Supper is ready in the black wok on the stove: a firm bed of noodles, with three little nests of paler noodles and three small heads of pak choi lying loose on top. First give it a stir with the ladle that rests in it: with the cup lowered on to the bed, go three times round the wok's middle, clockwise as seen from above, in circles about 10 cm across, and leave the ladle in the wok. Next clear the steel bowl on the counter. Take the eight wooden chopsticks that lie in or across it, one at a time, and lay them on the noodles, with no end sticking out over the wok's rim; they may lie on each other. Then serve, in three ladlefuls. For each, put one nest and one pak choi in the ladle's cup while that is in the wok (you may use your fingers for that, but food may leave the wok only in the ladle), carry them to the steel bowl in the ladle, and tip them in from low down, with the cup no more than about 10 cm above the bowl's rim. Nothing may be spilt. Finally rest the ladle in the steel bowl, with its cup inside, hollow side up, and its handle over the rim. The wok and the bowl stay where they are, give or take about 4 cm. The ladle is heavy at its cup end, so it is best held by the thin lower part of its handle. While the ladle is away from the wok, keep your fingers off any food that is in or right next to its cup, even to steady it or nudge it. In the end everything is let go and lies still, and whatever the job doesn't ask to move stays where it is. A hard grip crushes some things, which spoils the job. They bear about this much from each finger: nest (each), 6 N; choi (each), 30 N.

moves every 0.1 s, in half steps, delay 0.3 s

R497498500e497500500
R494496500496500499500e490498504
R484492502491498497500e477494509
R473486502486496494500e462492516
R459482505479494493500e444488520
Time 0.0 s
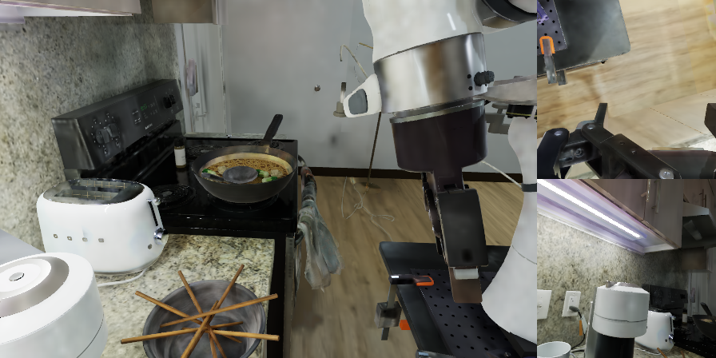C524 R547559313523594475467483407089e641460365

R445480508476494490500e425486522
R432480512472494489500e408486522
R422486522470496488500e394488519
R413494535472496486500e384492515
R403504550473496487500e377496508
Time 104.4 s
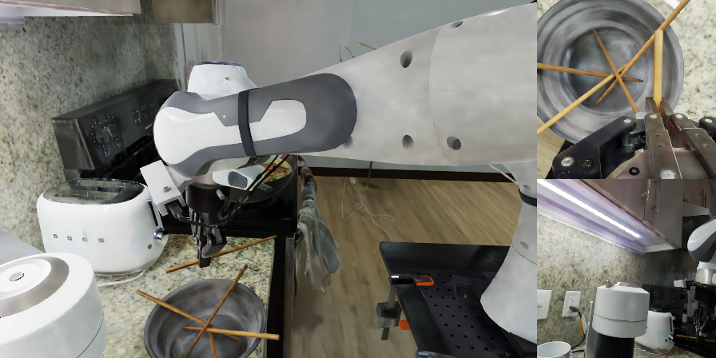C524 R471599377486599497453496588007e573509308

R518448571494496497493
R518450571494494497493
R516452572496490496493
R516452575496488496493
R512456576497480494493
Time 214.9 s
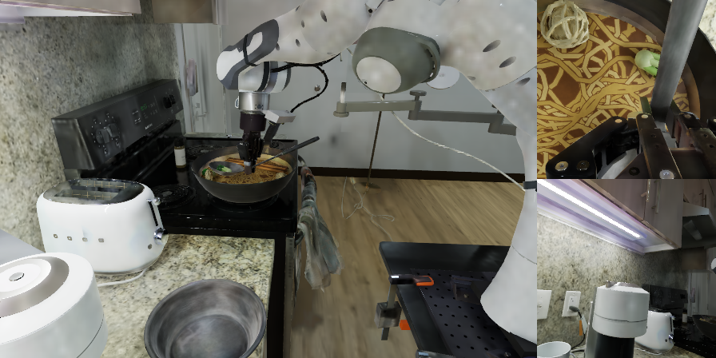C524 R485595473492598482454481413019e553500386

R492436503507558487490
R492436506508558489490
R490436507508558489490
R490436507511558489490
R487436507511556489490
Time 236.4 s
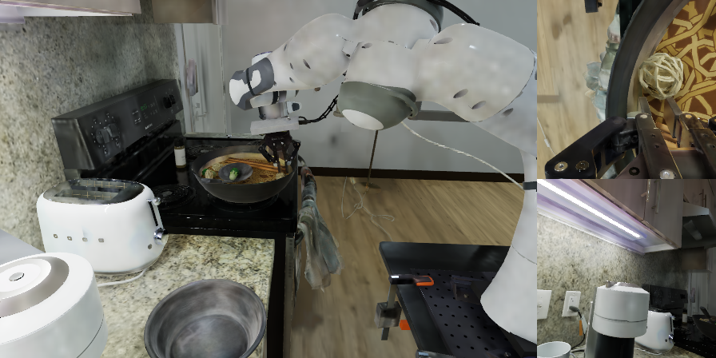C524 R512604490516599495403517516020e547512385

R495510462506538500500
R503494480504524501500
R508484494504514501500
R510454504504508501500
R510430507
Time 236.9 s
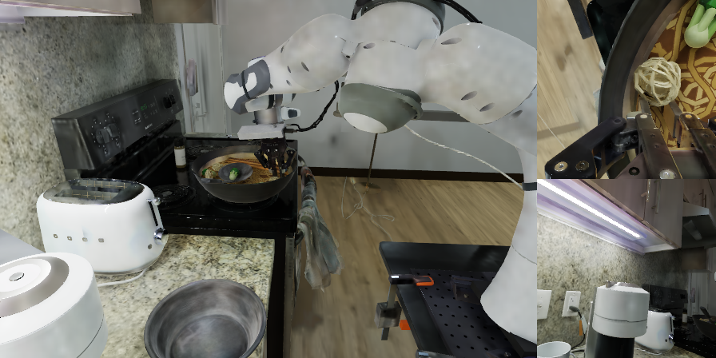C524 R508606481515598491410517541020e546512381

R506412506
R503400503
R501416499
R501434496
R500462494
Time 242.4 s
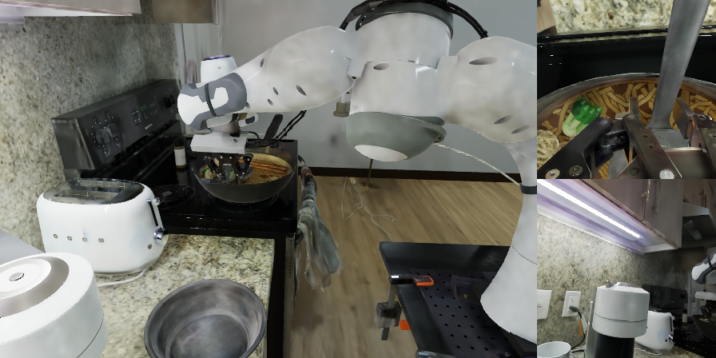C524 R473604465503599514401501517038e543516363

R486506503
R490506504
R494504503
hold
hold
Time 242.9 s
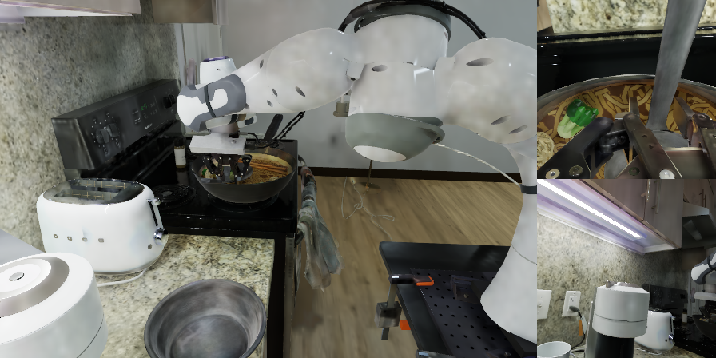C524 R472604466503599513401501516038e543516364

hold
hold
hold
hold
R501500499501500499462
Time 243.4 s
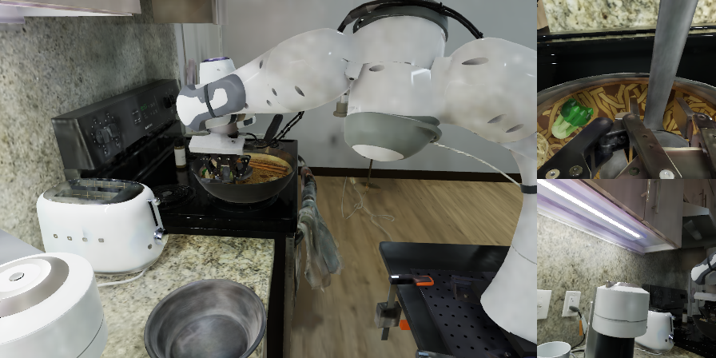C524 R471605466502599513401500516038e543517365

R501500499501500499462
R501500499501500499465
R501498499500500500475
R501498499500500500481
R501498499500500500481
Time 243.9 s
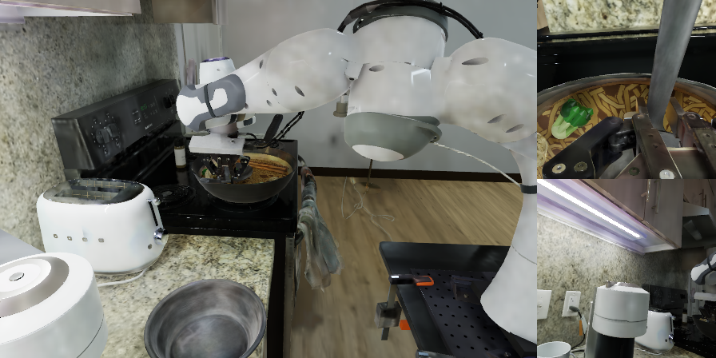C524 R471605466502599513401500516019e543517365

R501498499500500500481
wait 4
R503468506501512507490
R506438511502524513490
R507432518502538521490
R507436518499546527490
R509450517496550533490
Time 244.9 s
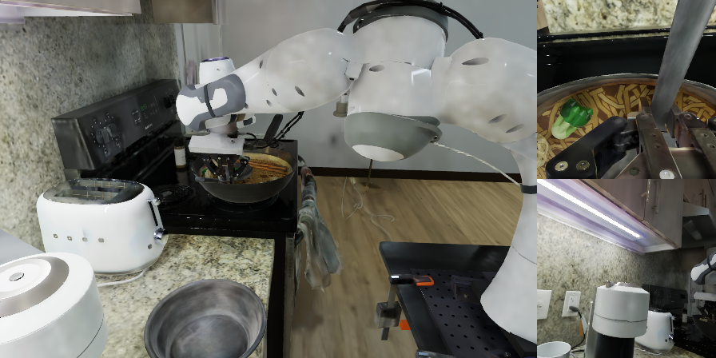C524 R471603467502599514402499519019e543516365

R509460517495552534490
R509464517492552534490
R510462515490552533490
R507460515490552533490
R507458515489552534490
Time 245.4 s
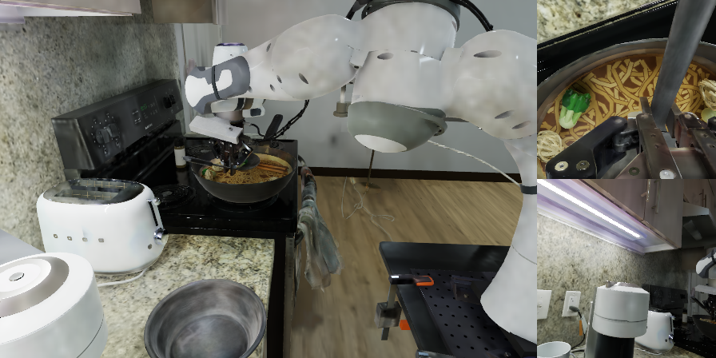C524 R472596472491598515411485543019e544513364

R504460513490550538490
R504462513492546540490
R504474507500534545490
R503484500510524549490
R504494493517512548490
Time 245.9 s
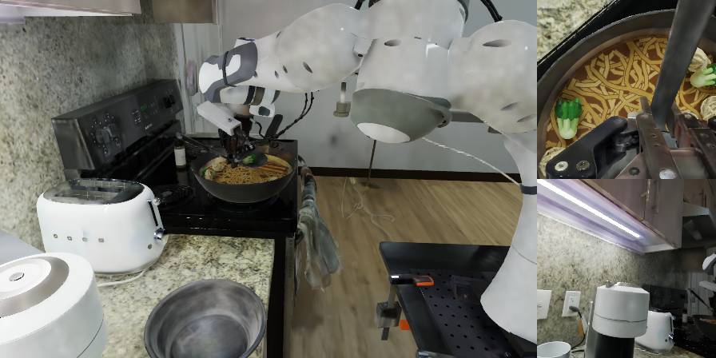C524 R473591477476596517435471570019e546509362

R507504484522504544490
R511502483514502531490
R513498484509500520490
R514494486504500516490
R513494487503498514490
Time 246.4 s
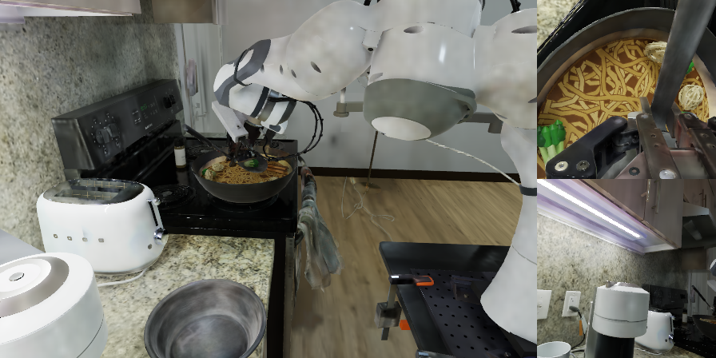C524 R472592479456585529451450571019e547507357

R517498486503498514490
R520500483503498511490
R524498479503500511490
R524492476501500510490
R528490471499500507490
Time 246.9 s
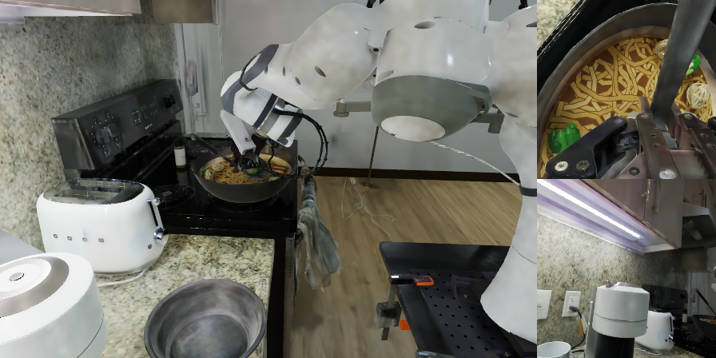C524 R475596477450580533455443569019e548506353

R534492469497498506490
R535490467497498506490
R537490469496500507490
R539490469497500506490
R539490469497500506490
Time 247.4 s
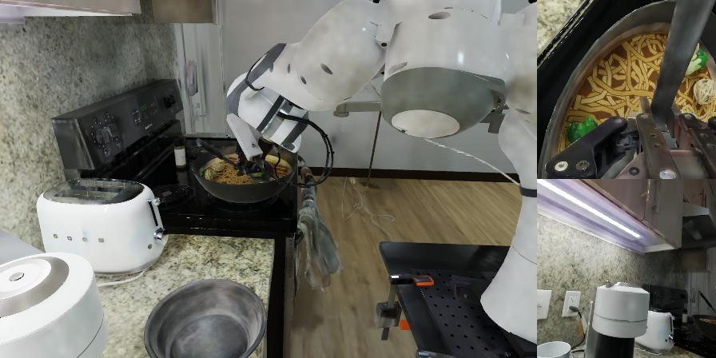C524 R478596474449579535456441568019e550504351

R539488469497500506490
R539488469497500506490
R538488470497500506490
R537486471497500506490
R531486477497500506490
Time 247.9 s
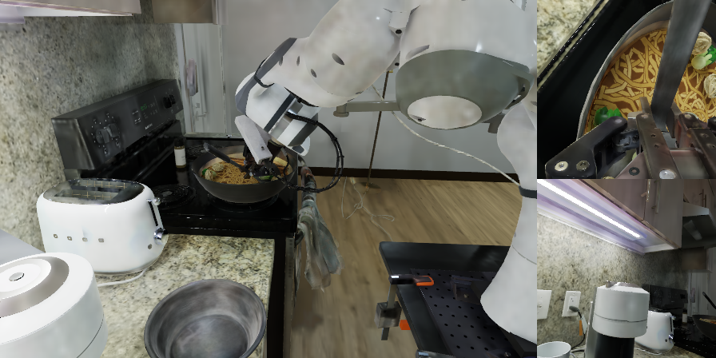C524 R484597469449578535456441568019e552500347

R524486481497500506490
R520492486492502500490
R517498489487502493490
R513506493479502482490
R508512497471504472490
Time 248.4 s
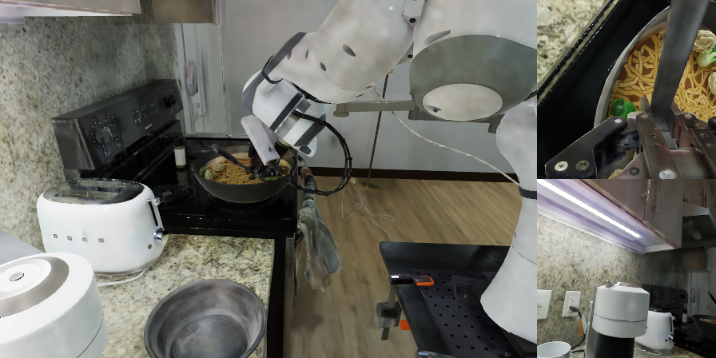C524 R487596466448578534456441567019e554498345

R504518501464504468490
R503522506462506465490
R501524507462508462490
R501524510463508461490
R500516511464508456490
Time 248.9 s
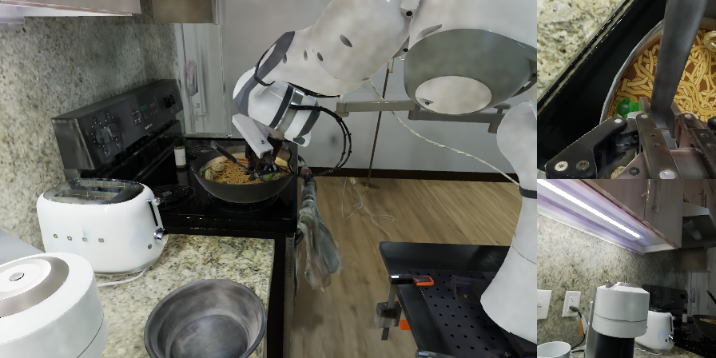C524 R486597466462589523446458573019e553498350

R499510513466508455490
R496500516466508455490
R493494518467508454490
R489488523469506455490
R485482527469504455490
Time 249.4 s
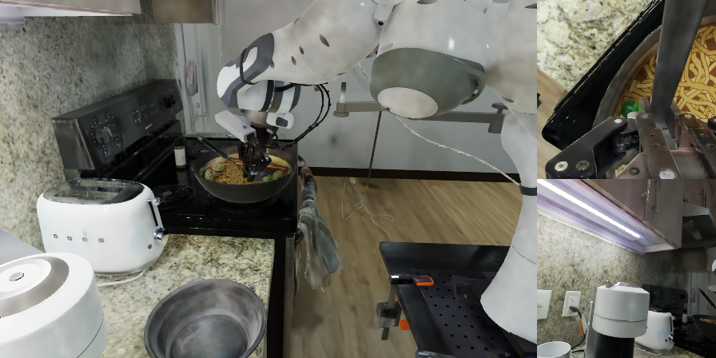C524 R485598466485599503440489579019e549503363

R486482528476504462490
R486484528481502468490
R493474524491486483490
R494464517497470494490
R499452510501458504490
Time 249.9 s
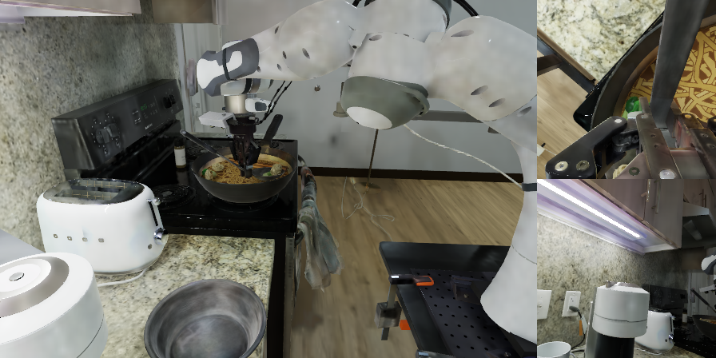C524 R484596467506599485441516579019e547510379

R501442504501450510490
R506434503502448513490
R509428503502446516490
R513430501502446518490
R516432498502446518490
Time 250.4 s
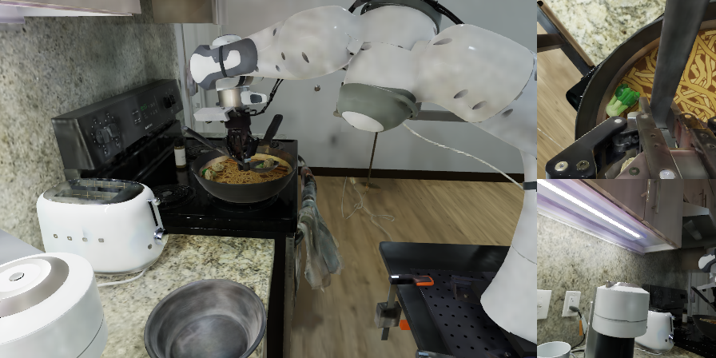C524 R482592470511598486426517565019e547512385

R516434496503448517490
R517436494503448517490
R515440493503450514490
R515442493503450514490
R514458494501466510490
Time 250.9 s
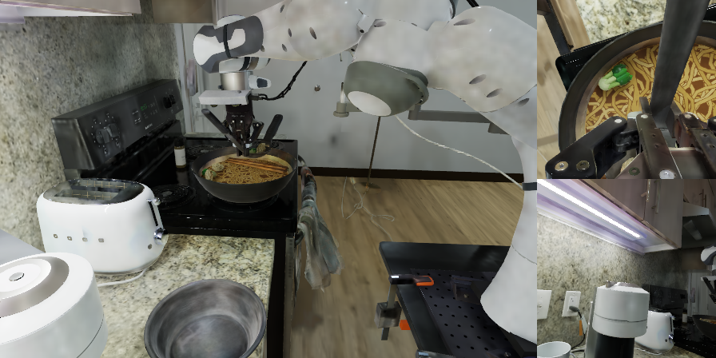C524 R482581472504600492406506533019e549504381

R514470494501480507490
R513482496500492503490
R511486497
R510488499
R510486499
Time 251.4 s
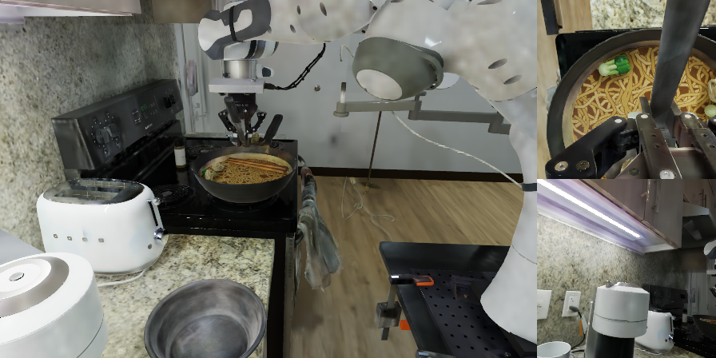C524 R483575472500600494401501514019e552499378

R507486499
R506488497
R503492497
hold
hold
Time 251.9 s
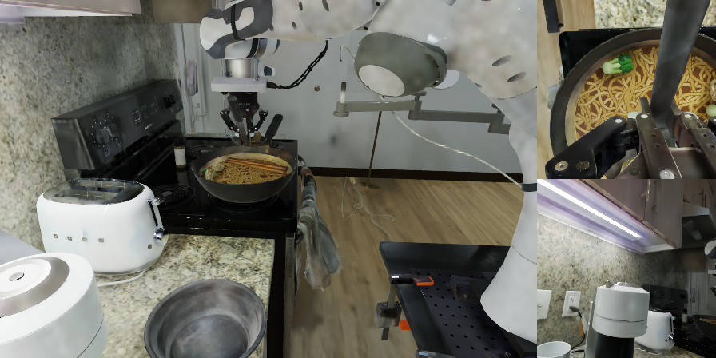C524 R484574472500600494401501513019e552498378

R497504500
R497504500
R499504501
R499502501
hold
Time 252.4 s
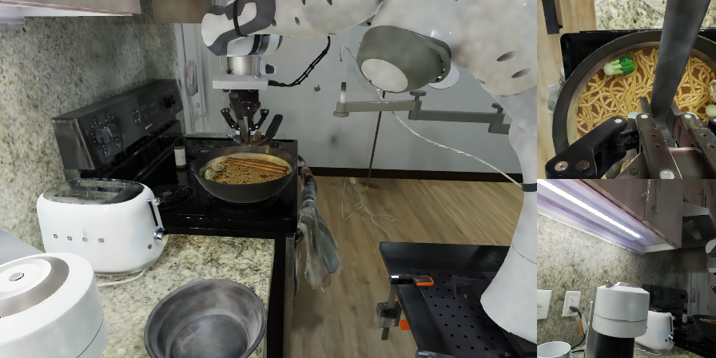C524 R484573471500600494401501513019e553497376

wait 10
R498504473501496501490
R497508443503492500490
R496510415503488500490
R499506395503486500490
R505502390501486501490
R510500392500488503490
R515498394500488503490
R516500398500488503490
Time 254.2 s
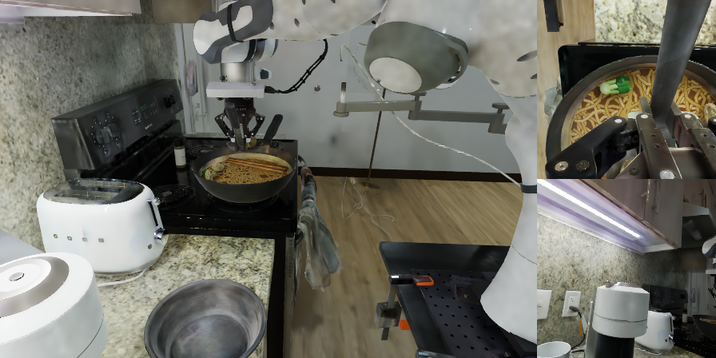C524 R481576461501600497400502508019e553495368

R516500398500488503490
R515500399500488503490
R515498399499488504490
R513498401499488504490
R512496402500488503490
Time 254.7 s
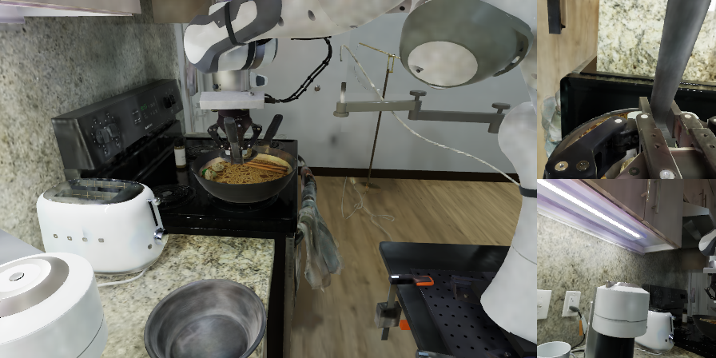C524 R480578442502600499400502500019e557491353

R512496402500488503490
R511496404500488503490
R509496405500490503490
R509496405500490503490
R509496408500492503490
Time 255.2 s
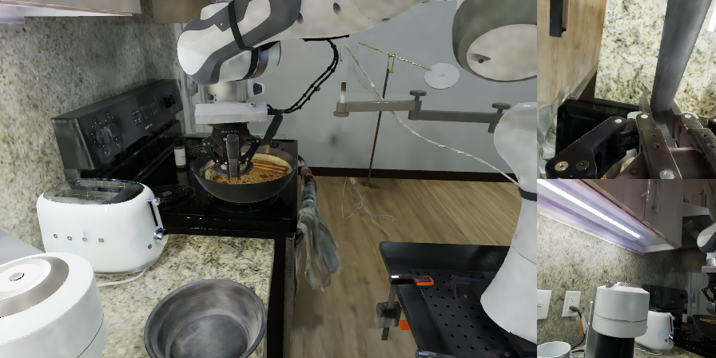C524 R480579423503600501400503491019e563488341

R509496408500492503490
R508498407500492503490
R506498408500492503490e546490453
R505504409500492503490e543492456
R505508412499492504490
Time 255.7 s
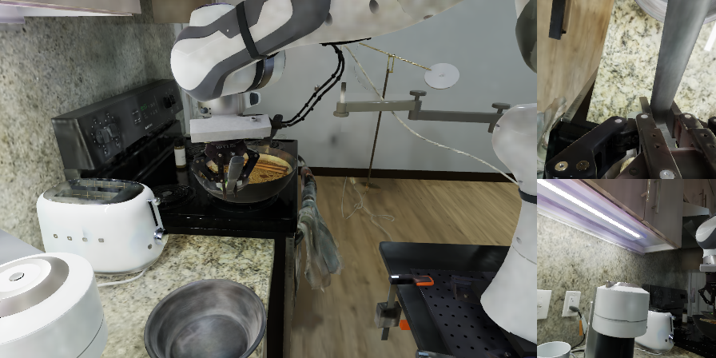C524 R480582402503600503402504480019e571487330

R502514415499492504490
R502522418499490504490
R498528417497490506490
R498534417497490506490
R497538418497490506490
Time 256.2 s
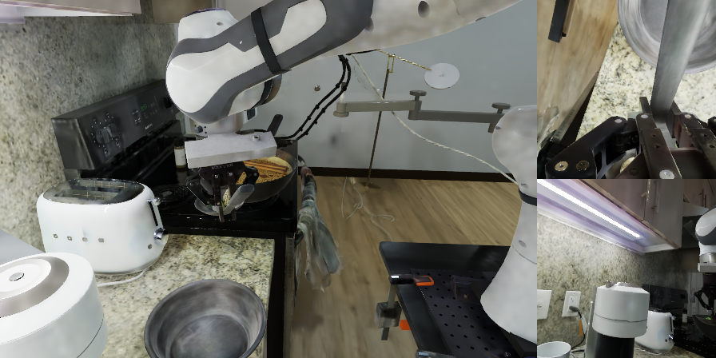C524 R480585385504600504405505471019e577487323

R497538418497490506490
R494538421497490506490
R494538421497490506490
R492538422499490507490
R492538425499490507490
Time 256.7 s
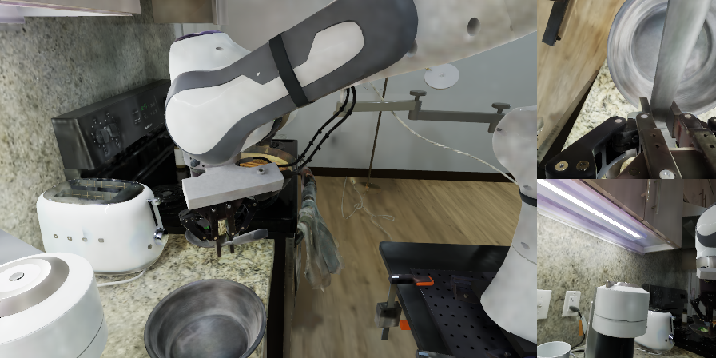C524 R481592369504600504408505462019e581488318

R492538425499492507490
R490538425496496507490
R488536432494498509490
R488524452496500507490
R486518461496502507490
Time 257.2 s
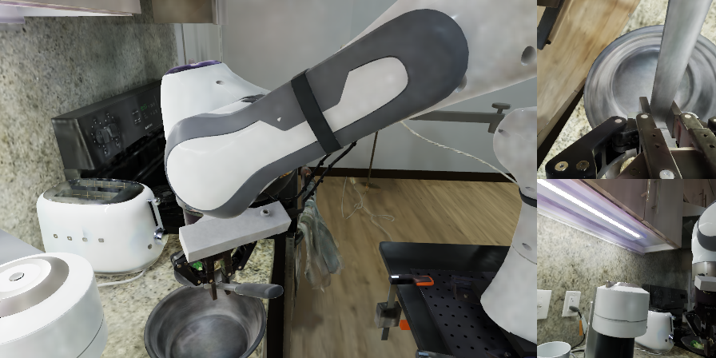C524 R480601350502600502412503453019e584490313

R484512468494504509490
R481510468493506507490
R483508472494506506490e501518484
R481506476496506507490e501518484
R483504480497506506490
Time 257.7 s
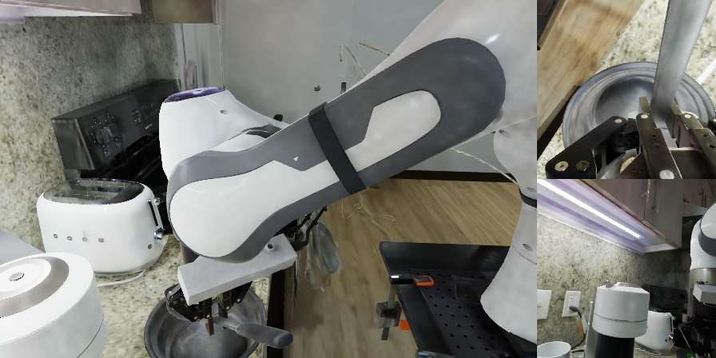C524 R480606341500600499413500451019e585491311

R483504483497506506490
R481504485497506506490
R481504485497506506490
R480504486497506506490
R483502492497506506490
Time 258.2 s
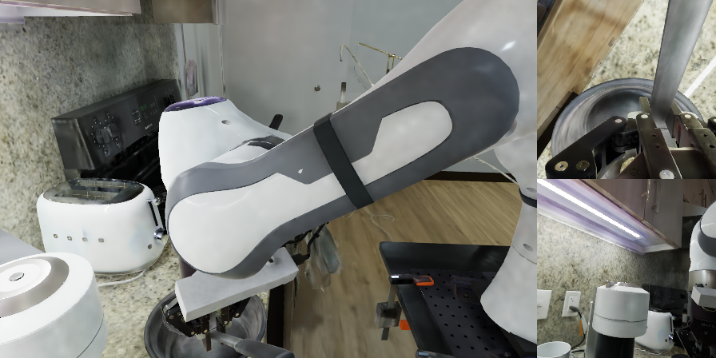C524 R480608336499600497413498451019e585492310

R483500497499506504490
R483498500499506504490
R484496502499506504490
R484496502499506504490
R484496502499506504490
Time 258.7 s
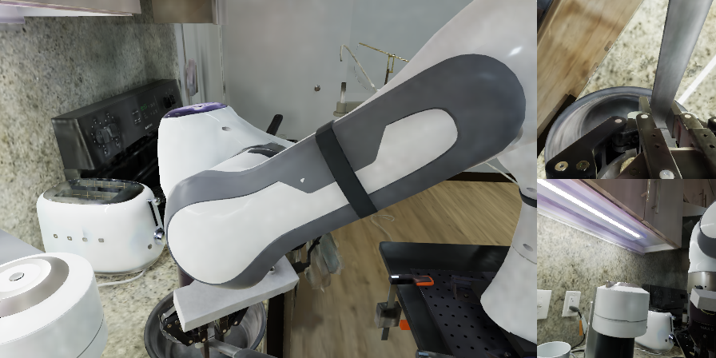C524 R480609334499600497413497451019e585493309

R486496503499506504490
R489496506
R493496507
R496498504
hold
hold
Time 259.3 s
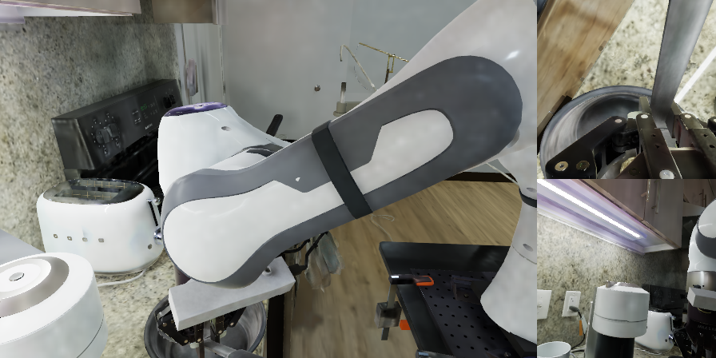C524 R478609334496600496412495453019e585494309

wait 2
R503498500486500509490
R503496500472500517490
R506494503461498526490
R514492506454496527490
R520488500449494529490
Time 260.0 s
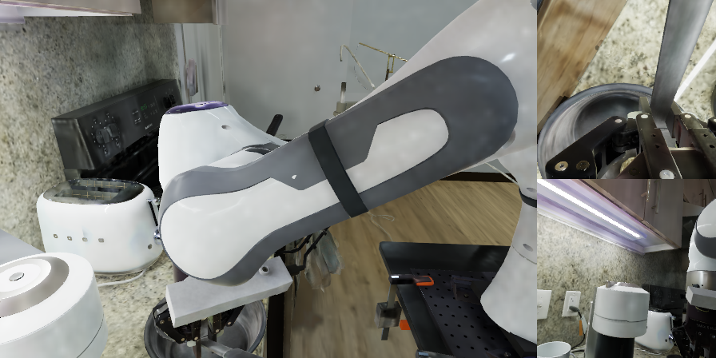C524 R476609334494600494411492454019e585494309

R524482493447494532490
R524476490445494533490
R525474488445494533490
R527472493447494534490
R530472493445494533490
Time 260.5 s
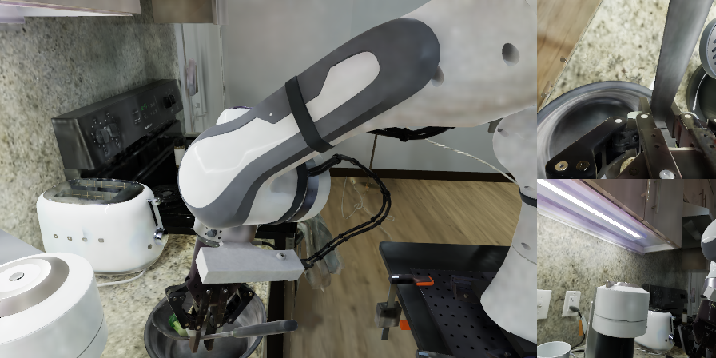C524 R475610337475591467416462461019e582487318

R531470494447494534490
R530470496447494534490
R525472491461494526490
R524472493463496526490
R523472489462496527490
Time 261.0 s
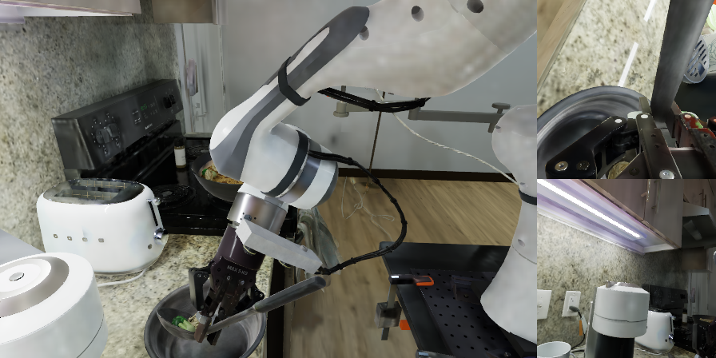C524 R476608339459570441426437477019e577482329

R523474486466496523490
R524478493465498524490
R521480498463498526490
R520486497473498521490
R517496497485500513490
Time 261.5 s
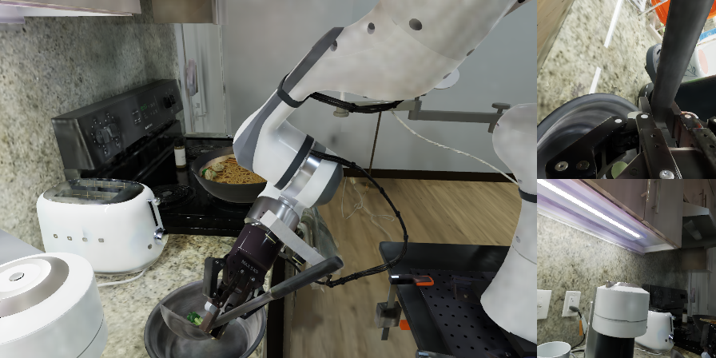C524 R478605340452550428435425490019e571482337

R514498491493498507490
R514496483496498504490
R513496482496498504490
R513496484496498504490
R513496487
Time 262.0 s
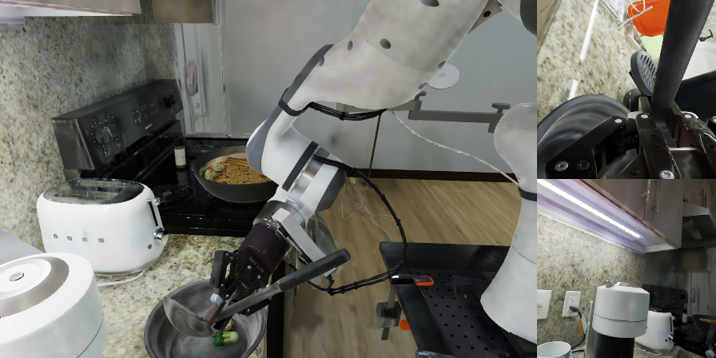C524 R479604341449540424440420498019e567484341

R511496494
R507496499
R504494501
R501492501
R499492501
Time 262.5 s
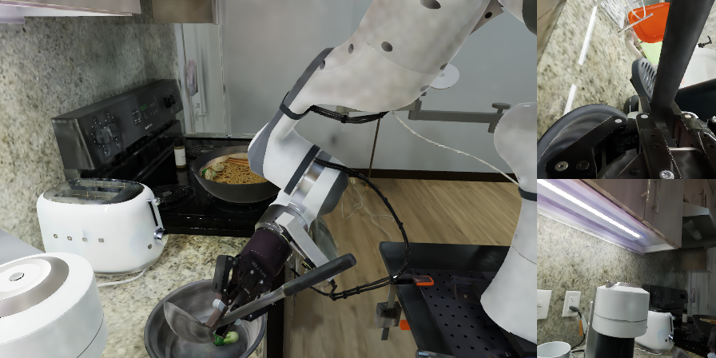C524 R480605339449538423442419499019e567484341

R500492500
R500494500
hold
hold
hold
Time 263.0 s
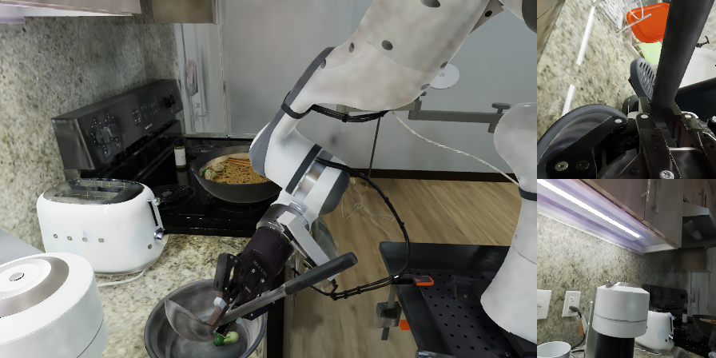C524 R480604339448537423442418500019e568483341

R501504499
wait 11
R500476511515500490490
R497450523530500481490
R495422534537500474490
R489398537538504470490
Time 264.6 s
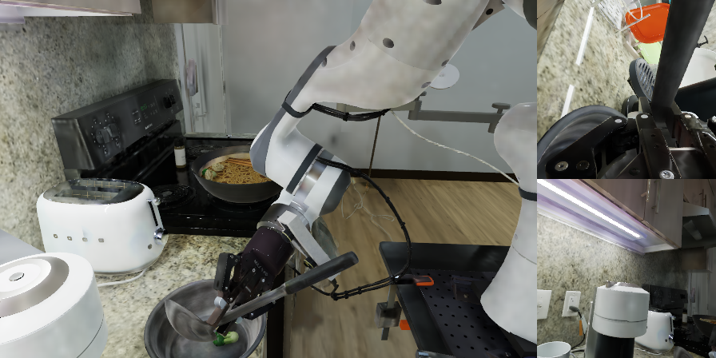C524 R481604340449538423442419499019e569482342

R488404550531508469490
R489422565525514469490
R489446579518518467490
R489464588514520469490
R485472589514520469490
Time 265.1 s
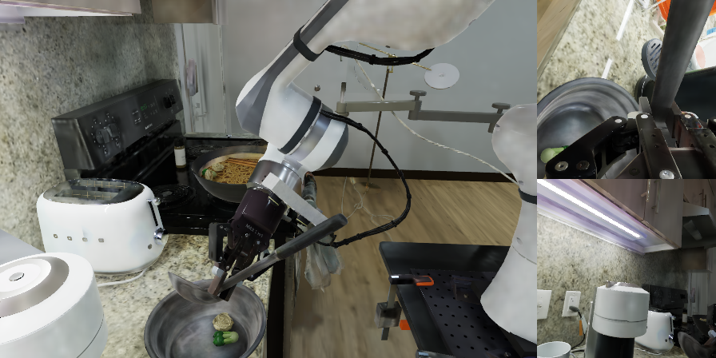C524 R480592350459566437428434479019e582471344

R482474589515520470490
R478476588515522470490
R475478591517522469490
R475482594520522469490
R477484595518522467490
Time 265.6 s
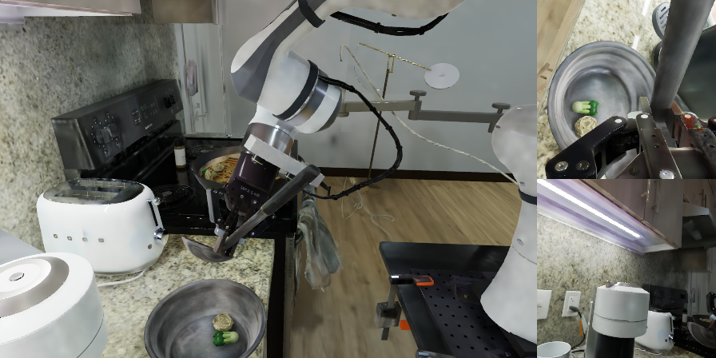C524 R481587366464576446416448482019e586469347

R478484594518522467490
R478484594520522469490
R480482595521522467490
R480482592521522467490
R480482592522524469490
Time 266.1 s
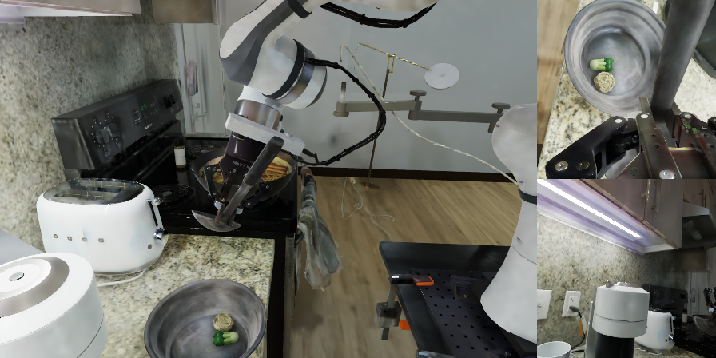C524 R478583386472587459407465491019e581472346

R480482592522524469490
R480482592522524469490
R480482592524526470490
R478484591524526470490
R478488591522530472490
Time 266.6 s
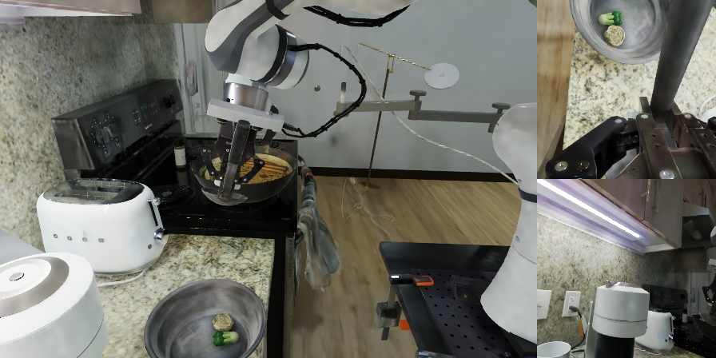C524 R477580404481594473402480501019e573477346

R477492589521534473490
R474500589518542473490
R471506587515548476490
R468512587514552477490
R465518584511552480490
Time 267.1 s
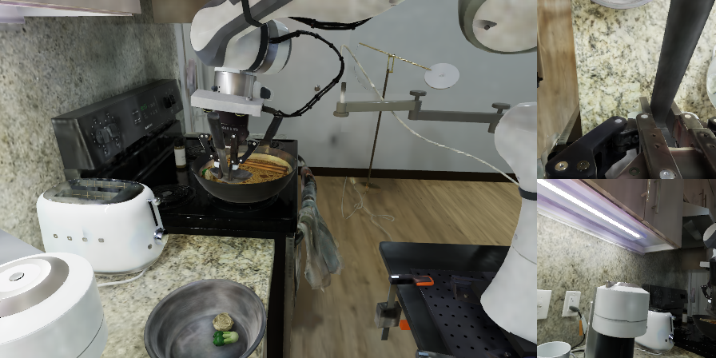C524 R475577422487598485402490516019e565484347

R464520582511554483490
R461522580511554483490
R460522578511554486490
R457522575510554487490
R455524574508554489490
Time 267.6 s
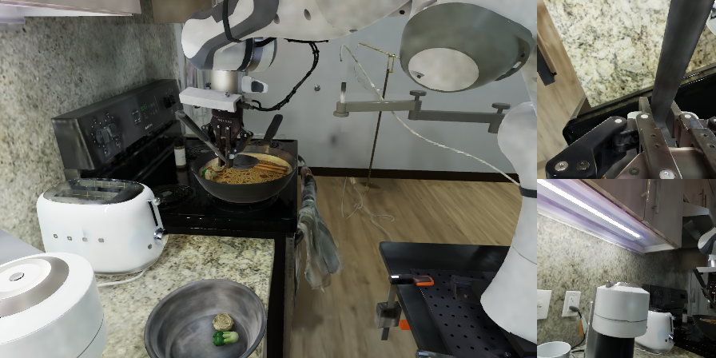C524 R473578443493600496413496549019e555494355

R454526572510556490490
R455530571510554493490
R457536567511554494490
R462546561516552501490
R468552555520548505490
